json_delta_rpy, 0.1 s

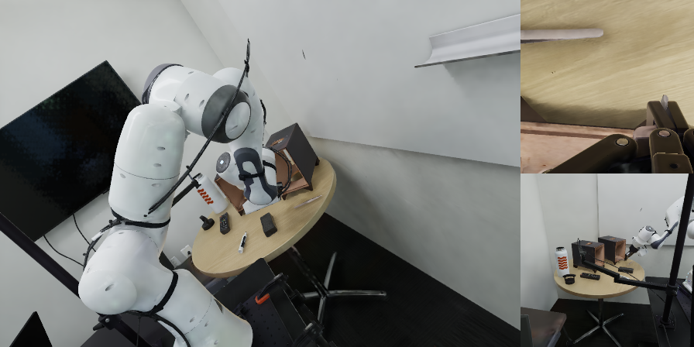R 465 -346 77, 49 -26 -83, 49 87 1, 4. Camera -583 -255 579, 94 -8 -34, -26 -80 -54

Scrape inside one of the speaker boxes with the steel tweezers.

{"arm": {"grip": 0.00}}
